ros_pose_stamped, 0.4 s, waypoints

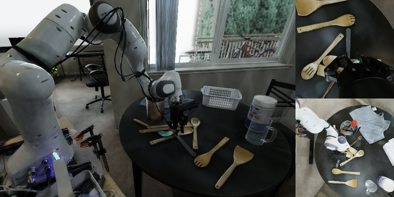R 578 -185 64, -10 -32 -94, -96 27 1, 39. Camera 11 -570 621, 58 67 -45, 75 -66 -2
pose: {position: {x: 0.5777, y: -0.1853, z: 0.0637}, orientation: {x: 0.596, y: -0.784, z: 0.100, w: 0.140}}
gripper: {position: 0.0388}

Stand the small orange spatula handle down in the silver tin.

pose: {position: {x: 0.5888, y: -0.1753, z: 0.0187}, orientation: {x: 0.587, y: -0.791, z: 0.102, w: 0.140}}
gripper: {position: 0.0381}
